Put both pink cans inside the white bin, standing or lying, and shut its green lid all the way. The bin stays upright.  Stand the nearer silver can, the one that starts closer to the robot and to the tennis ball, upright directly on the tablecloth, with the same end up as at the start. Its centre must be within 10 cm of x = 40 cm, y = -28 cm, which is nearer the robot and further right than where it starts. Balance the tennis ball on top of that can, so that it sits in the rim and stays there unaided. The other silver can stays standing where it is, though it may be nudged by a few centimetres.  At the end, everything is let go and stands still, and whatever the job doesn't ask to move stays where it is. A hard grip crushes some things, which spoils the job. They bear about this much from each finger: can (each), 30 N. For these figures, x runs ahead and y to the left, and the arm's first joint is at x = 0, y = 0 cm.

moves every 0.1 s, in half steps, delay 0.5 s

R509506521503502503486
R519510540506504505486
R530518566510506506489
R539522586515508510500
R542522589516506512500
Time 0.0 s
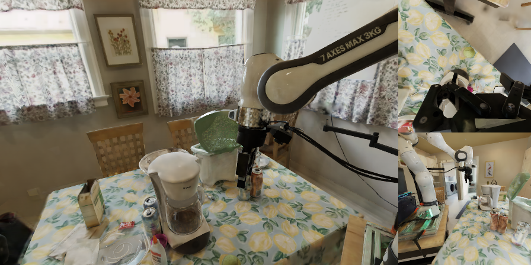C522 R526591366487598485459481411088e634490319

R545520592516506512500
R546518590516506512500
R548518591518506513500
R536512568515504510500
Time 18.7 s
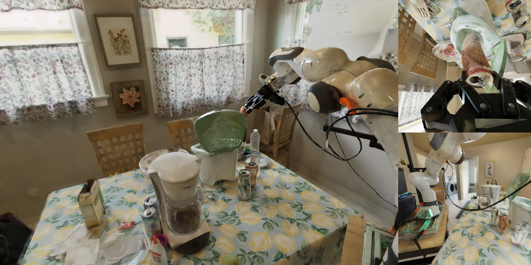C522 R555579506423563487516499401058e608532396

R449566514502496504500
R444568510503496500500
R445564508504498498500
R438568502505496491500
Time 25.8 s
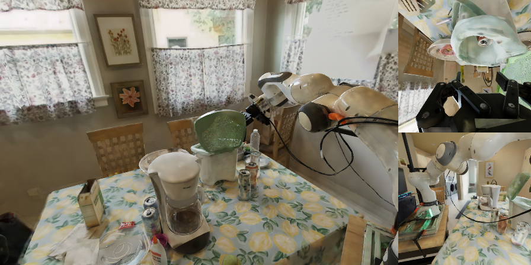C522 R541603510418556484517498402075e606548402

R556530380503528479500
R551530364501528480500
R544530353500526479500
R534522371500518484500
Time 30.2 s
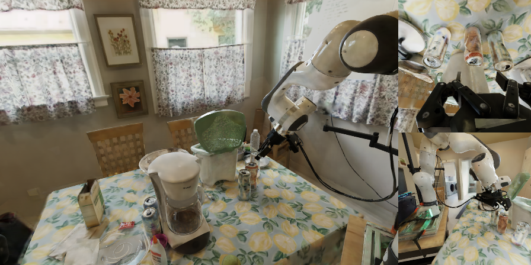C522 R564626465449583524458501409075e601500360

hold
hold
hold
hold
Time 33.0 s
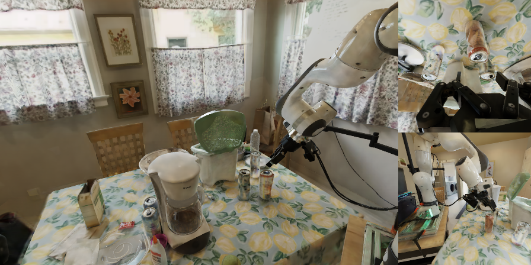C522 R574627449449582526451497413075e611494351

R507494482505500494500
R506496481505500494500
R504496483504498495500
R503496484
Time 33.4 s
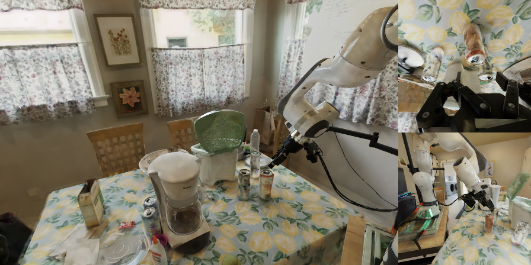C522 R575627447449582526450497413075e612493349

R502496489
R504496495
hold
hold
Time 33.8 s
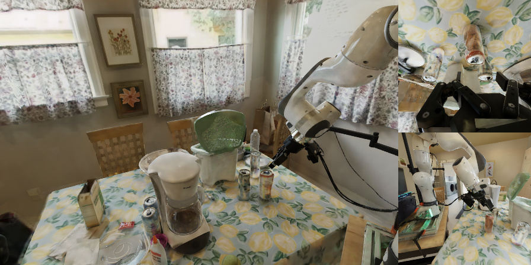C522 R576627446450583527450498414075e613493348

R500502503
R500504503
R500504503
R500504503
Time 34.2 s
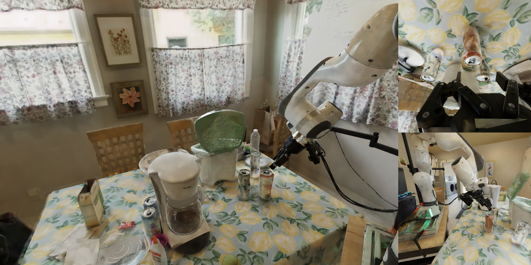C522 R576627444451583528450500413075e615492347

R500504503
R499504502
R499504502
R499504502
R500504503
R500504503
R500504503
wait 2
R499498504
R497498503
R497498503
hold
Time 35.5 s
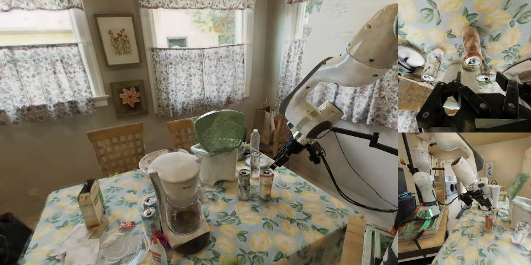C522 R576627444451583528450500413075e615492347

hold
hold
hold
R492518506
R487538515
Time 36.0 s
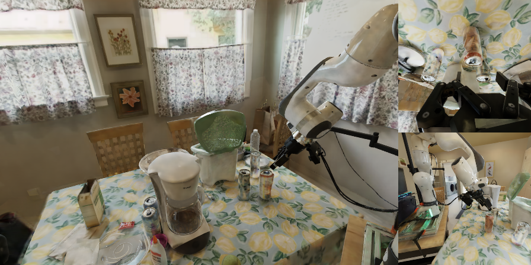C522 R576627444451583528450500413075e614492347

R483558523
R481568526
R485562524
R483556520
R483546517
R483538514
R485532511
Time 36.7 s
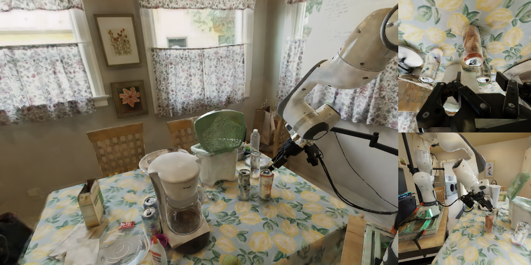C522 R575630445450582527451499413075e611494350

R491522508
R490518505
R492516503
R490518499
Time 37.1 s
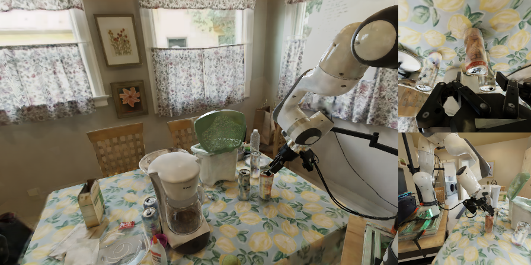C522 R573638447451583527451499413075e604497356

R490520499
R491520498
R493514499
R494510500
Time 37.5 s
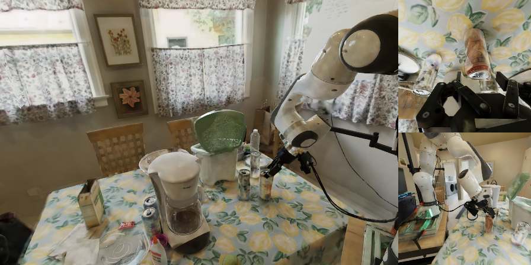C522 R572642449451583527451499413075e600500359

R496504502
R496502502
hold
hold
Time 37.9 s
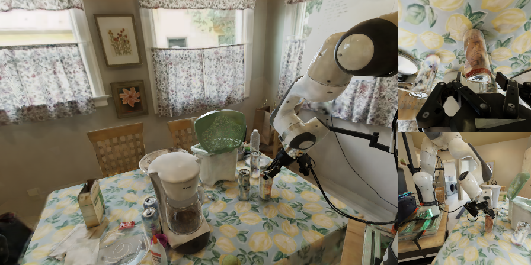C522 R571644448451583527451500413075e598501360

R498502499502504501480
R501500498502502501480
R504500501501502498484
R506500500501502498493
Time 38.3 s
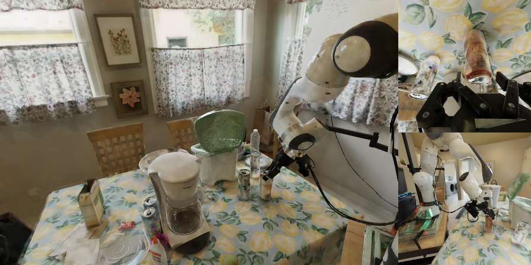C522 R571645449451583527451500413075e597501361

R506500500
R504500498
R504500498
R504500498
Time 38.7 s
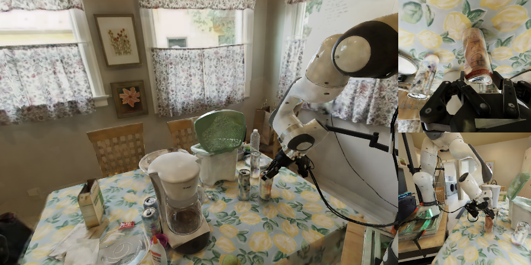C522 R570645448451582528451499413060e597502361

R504500498
R503500497
hold
hold
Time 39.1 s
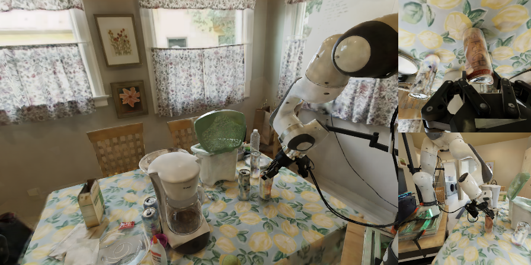C522 R570645449450582528450500413056e597502361

hold
hold
hold
hold
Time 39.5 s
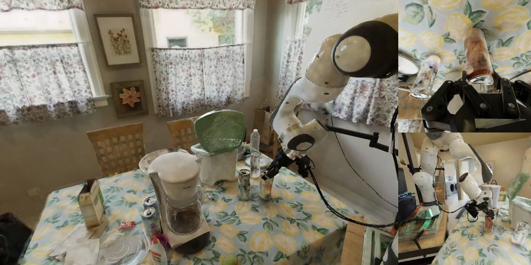C522 R570645449451582528450500414056e597502361

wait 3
R507478492
R513458488
R514428502500494503500
R510400519500488506500
R502374549499482510500
R497360568498476514500
R491354584498472517500
R493358594496470517500
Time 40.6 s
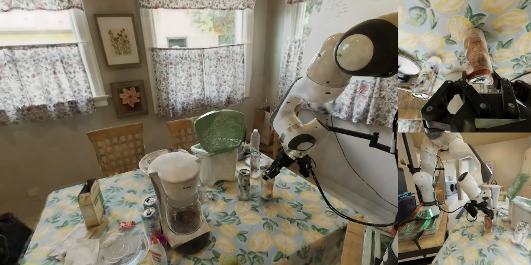C522 R572644448453583528450501413056e599501360

R493366600495468515500
R492374601494468513500
R490384607494466510500
R492398614492466506500
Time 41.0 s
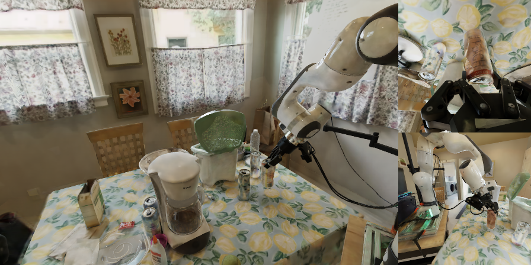C522 R572629454449582525460503408056e606496355

R489414623492466503500
R487426631490464502500
R482440637490464502500
R477448644490464502500
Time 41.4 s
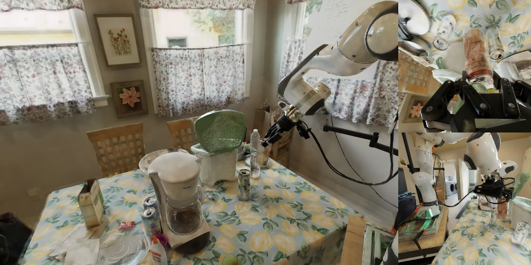C522 R571606468438576518475503403056e611496356

R474468628489470501500
R474486604489474498500
R477500578489480498500
R480502557489484498500
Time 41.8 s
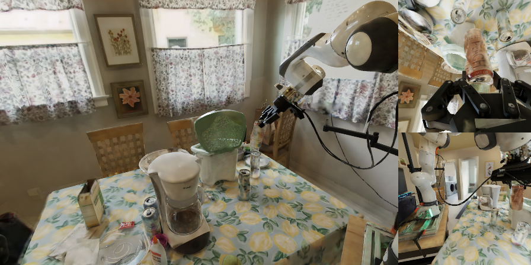C522 R569588484430571509491504400056e609501365

R485502542489486498500
R491500529489490498500
R492502522490492497500
R493502518490492497500
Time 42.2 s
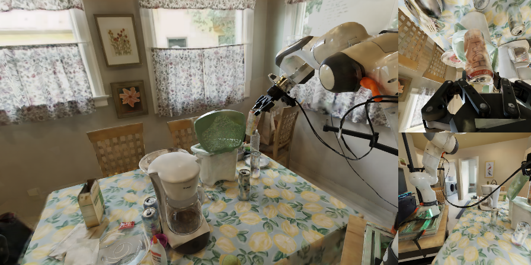C522 R566580501428569500504505400056e607514382

R491502513489492498500
R492504512489492498500
R494506513489492498500
R496510507487494497500
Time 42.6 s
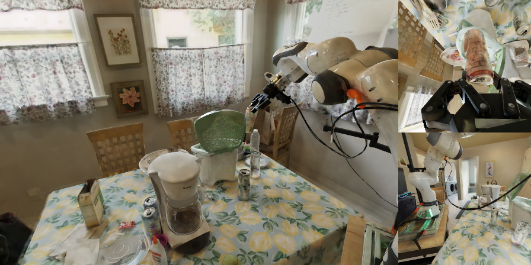C522 R564578507427568497509505401056e608524391

R496514502488496495500
R497516495488496495500
R495514490488496495500
R495512488487496497500
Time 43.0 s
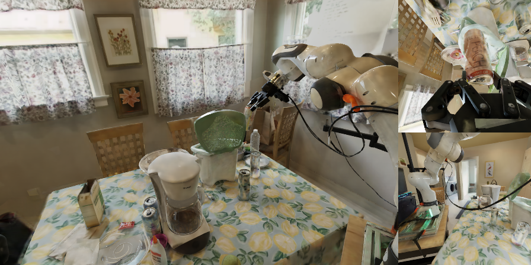C522 R563576511426568495511505401056e610529394

R498512487487496497500
R499510492491498498500
R497502497e506514508
R493492499
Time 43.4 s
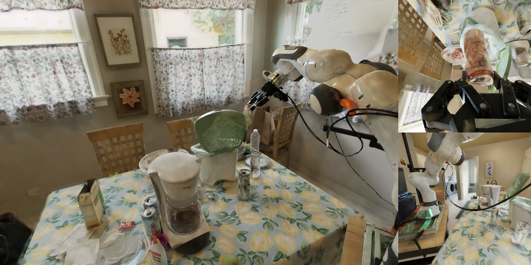C522 R563576513427568494512505401056e612534397

R493484499
R497486497
R501494498
R504500498
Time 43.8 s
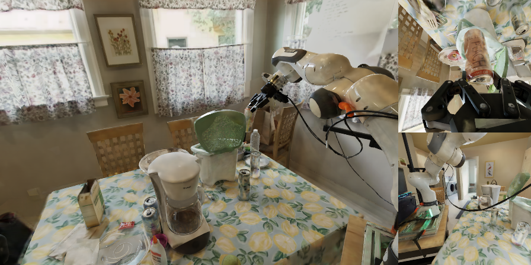C522 R564579511427568490513500401056e613537399

R505504497
R503502497
hold
hold
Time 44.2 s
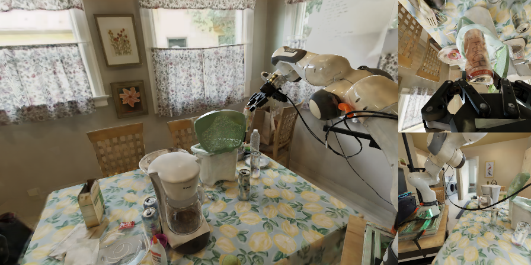C522 R562578511427568490513500401056e613538400

hold
hold
R486504501499502502500
R470510504499504504500
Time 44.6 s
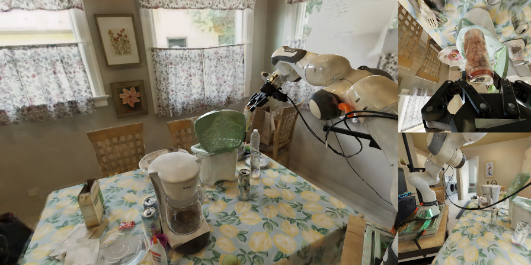C522 R563578511428568490514500401056e613538400

R447518510496508507500
R426526518497512510500
R408528524497516513500
R396528529494518516500
R407526528495518515500
R416536518490512521500
R425544507486506528500
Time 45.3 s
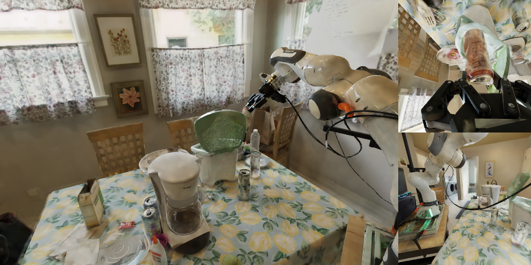C522 R561579511427567489514499401056e613538400

R449564498487502521500
R471586494490498512500
R489574498493498505500
R491572498498496499500
